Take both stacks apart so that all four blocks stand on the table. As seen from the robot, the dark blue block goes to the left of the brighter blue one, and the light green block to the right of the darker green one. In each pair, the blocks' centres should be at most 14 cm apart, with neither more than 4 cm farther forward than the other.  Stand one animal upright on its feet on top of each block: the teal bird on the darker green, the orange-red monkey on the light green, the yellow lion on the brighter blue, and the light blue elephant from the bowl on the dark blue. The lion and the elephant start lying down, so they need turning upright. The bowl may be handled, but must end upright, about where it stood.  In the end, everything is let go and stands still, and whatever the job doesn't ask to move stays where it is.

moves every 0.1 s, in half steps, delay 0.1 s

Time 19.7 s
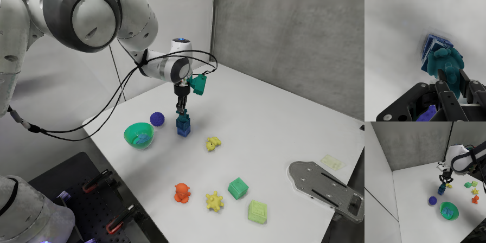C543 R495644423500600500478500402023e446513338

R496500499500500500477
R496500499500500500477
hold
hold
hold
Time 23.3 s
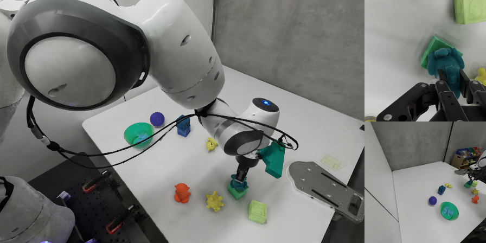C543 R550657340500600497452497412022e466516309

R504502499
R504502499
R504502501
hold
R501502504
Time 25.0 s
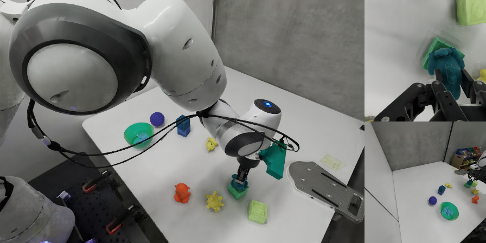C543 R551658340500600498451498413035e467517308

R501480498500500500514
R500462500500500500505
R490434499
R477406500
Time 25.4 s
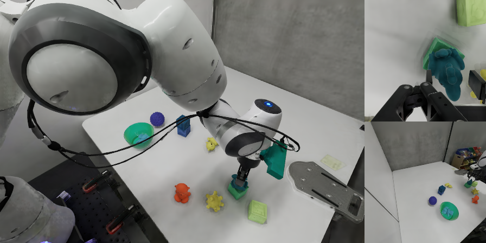C543 R551657340500600498451499413054e466516308

R424412497494494513507
R372428490489488522507
R331464486485482531505
R311492483484478535500
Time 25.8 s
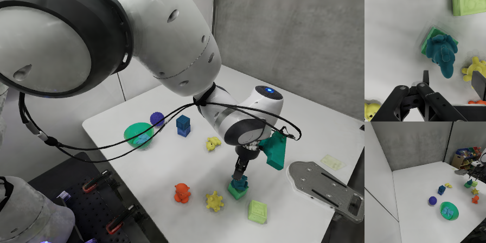C543 R545648341495600497454495411061e462510307

R308512480484476535500
R311522476482474534500
R326526475482476532500
R339526474483478529500
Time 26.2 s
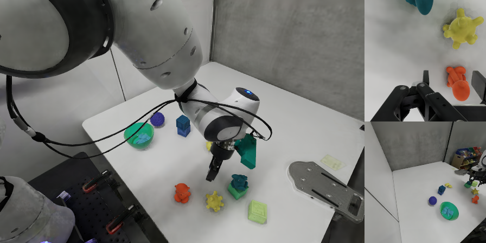C543 R518652341478597491467483407061e458505308

R377526473486484519500
R409526469488490511500
R448512472491492504500
R476502476494494500500
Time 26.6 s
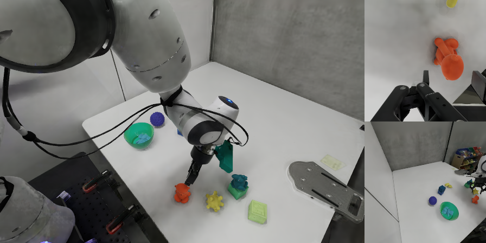C543 R500658340468593485475476406061e457505310

R491496481495496496500
R496494484495496496500
R496492484495496496500
R496492484495496496500
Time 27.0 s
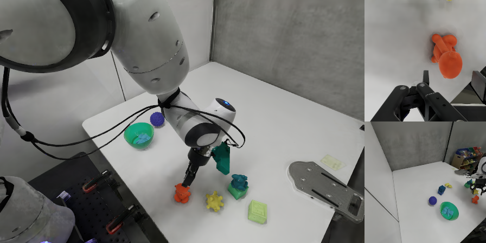C543 R498659339467593485476476406061e457505310

R498492487495498496500
R499492489
R498492491
R500492494
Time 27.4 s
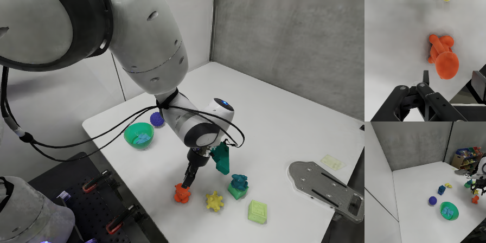C543 R498659338468593483478475406061e457505310

R501496498
hold
hold
hold
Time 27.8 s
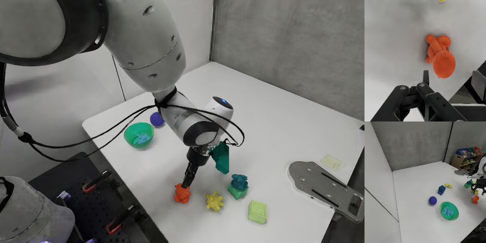C543 R498658338469593482477474406061e456504310

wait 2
R496520499
R493538496
R489554495499502502500
R485564494
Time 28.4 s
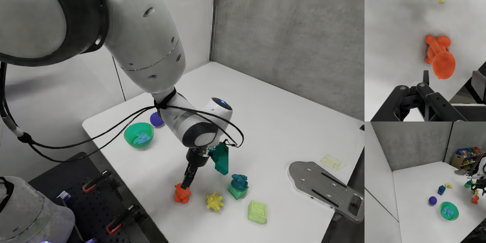C543 R497659337469593482477474406061e456504310

R487562496
R490556497
R492546498
R496538499
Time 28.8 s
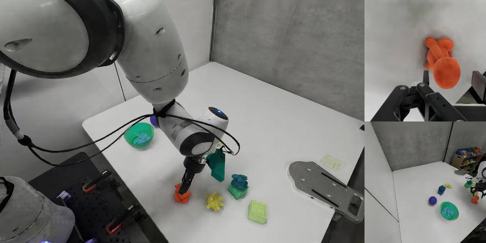C543 R495667336468593482476474407061e459508311

R498532501
R498528501
R499522502
R501518502
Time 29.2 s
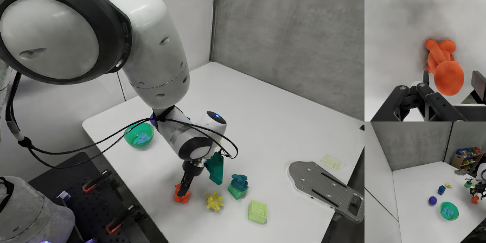C543 R494670335468593482476474407061e461510312

R503514503
R503512503
R503512505
R503512505
R503512503502502501460
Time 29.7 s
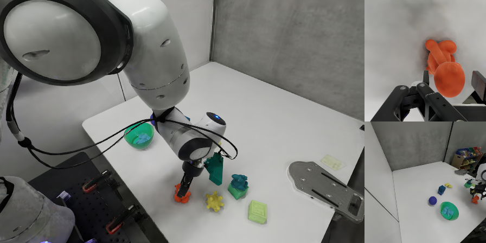C543 R494671335468593482476474407061e461510312

R503508503502502501460
R505506504502502501460
R505502504500502500460
R504500501500500500462
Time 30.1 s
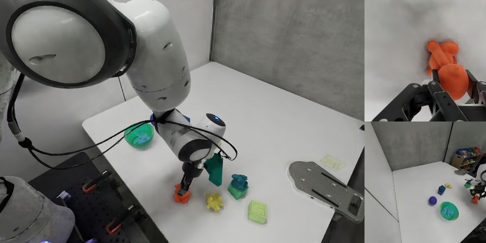C543 R494672335468593482476474407033e462511312

R502500501500500500471
R502500501500500500471
R502500501500500500471
R502480501
R502460501
R504420499
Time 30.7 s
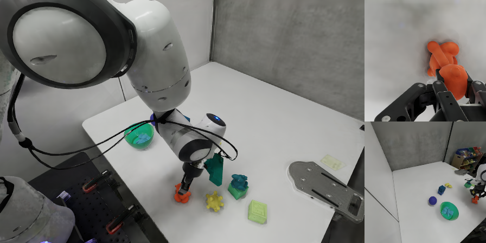C543 R494672335469593482475474407028e461511312

R503382497
R522346488501514502490
R540324483502526501490
R577340470504540501490
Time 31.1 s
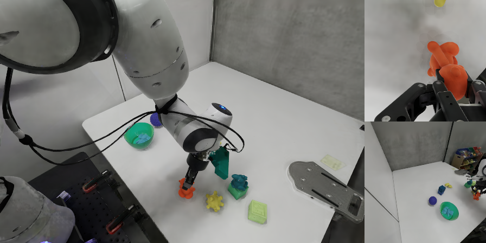C543 R500660335469594482472473408028e457505310

R607364462504548501490
R633408457503554503490
R650446458503556505490
R659482463502556507490
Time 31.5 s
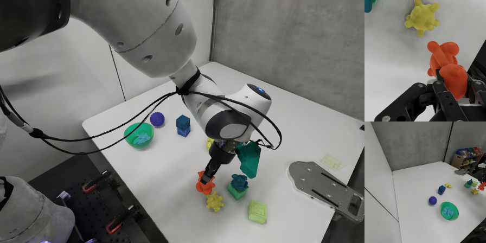C543 R518640329469595490451475416028e454500303

R667508469502556509490
R668532474504556509490
R671544479503554511490
R651554483505548512490
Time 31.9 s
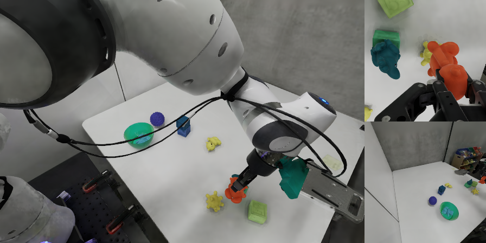C543 R542638321467594499430474434028e464511300

R634560491505540510490
R602566500504528507490
R577566508504518507490
R550558514505510506490
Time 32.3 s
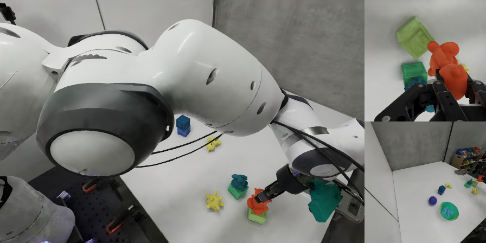C543 R560647316465593505419472448028e476532298

R532550518505506504490
R518536516505504504490
R510526515505502504490
R506514514506502502490
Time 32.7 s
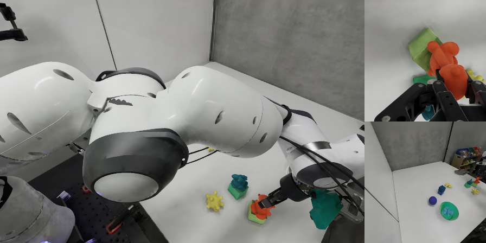C543 R564657316464593505418471450028e479546298

R504510516506502502490
R502502515506502502490
R502498515506502502490
R500498515506502502490
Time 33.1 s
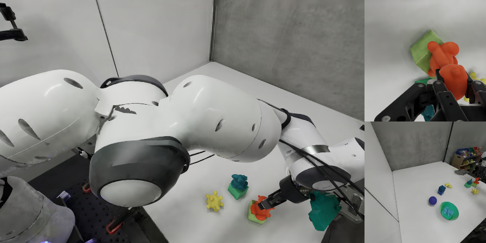C543 R565659316464593505418471450028e480548298

R500498515506502502490
R500498515506502502490
R500498515506502502490
R499498512
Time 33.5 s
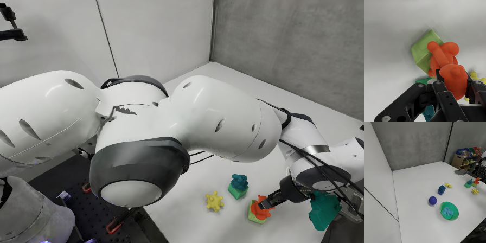C543 R565659316464593506418471450028e480549298

R499500510
R498500506
R497500503
hold
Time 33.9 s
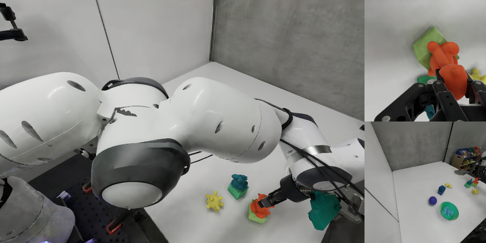C543 R565659318463593508418472451028e480549298

hold
hold
R498498499500498500533
R498498499500498500533
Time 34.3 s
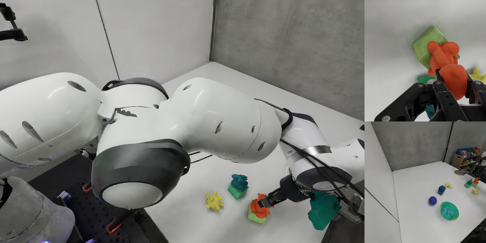C543 R565659318463593508418472451028e480550298

R498498499500498500533
R499498498500498500525
R507478496500500500515
R515460492500500500506
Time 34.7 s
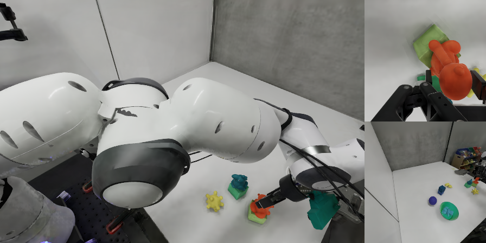C543 R565659318463592509418472450061e480549299

R514434508
R510414522
R477422566499498496500
R445434605498496493500
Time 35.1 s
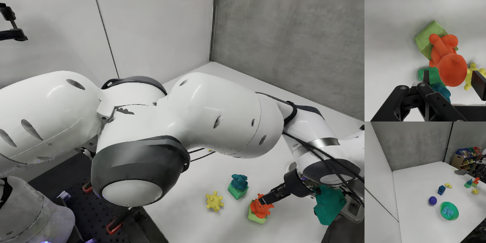C543 R567652320463593509418472449061e479547300

R410454636499492489500
R386470648498490485500
R370482646499488483519
R361486635497488482519
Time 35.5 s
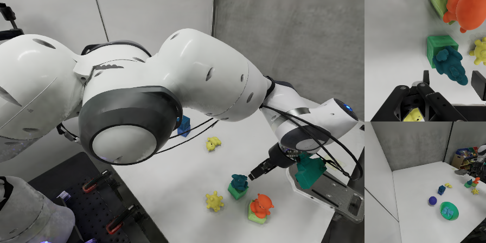C543 R560647341468595508420478443062e475535307

R359488626497488480516
R362490623497488480506
R365490621496486478500
R371490621496486478500
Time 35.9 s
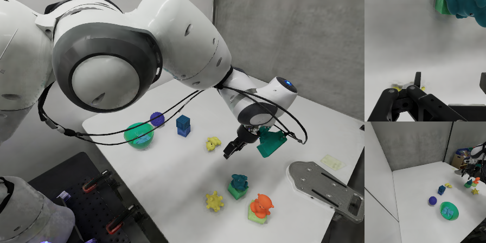C543 R542648365475597507424485437080e467522316

R375492622494484477500
R379492623495484476500
R382494626495484476500
R386496627497484476500
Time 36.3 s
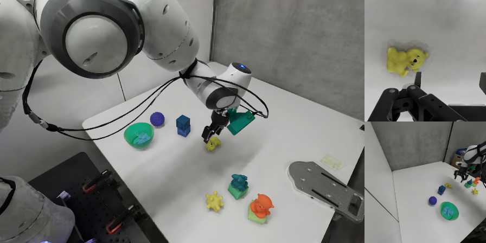C543 R525650387484599504429491430079e458516326

R390498628497484476500
R394500629497484476500
R399504625497488480500
R409512621497492482500
